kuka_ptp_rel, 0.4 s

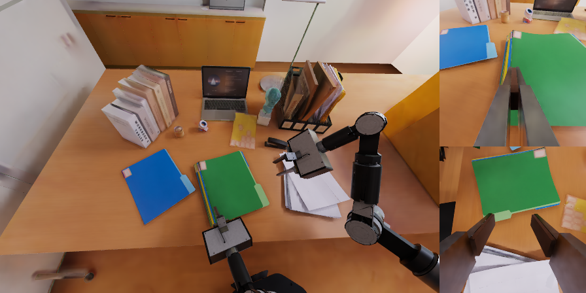R joints 164 -111 -73 -64 4 123 -64, 665 -106 206, 13 48 -87, 98 -20 4, 45. L joints -104 -102 160 -113 49 102 -52, 603 160 95, 87 5 -50, 6 -100 0, 0. Torso joints 497. Base. Camera 483 207 745, 52 -19 -83, -28 -96 4

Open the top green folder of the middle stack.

R: PTP_REL {A1 -1.33, A2 2.22, A3 -4.93, A4 1.90, A5 5.42, A6 -1.82, A7 2.53}
R: GRIP(43.7)
L: PTP_REL {A1 1.31, A2 -0.51, A3 -1.09, A4 0.20, A5 0.77, A6 -1.36, A7 0.88}
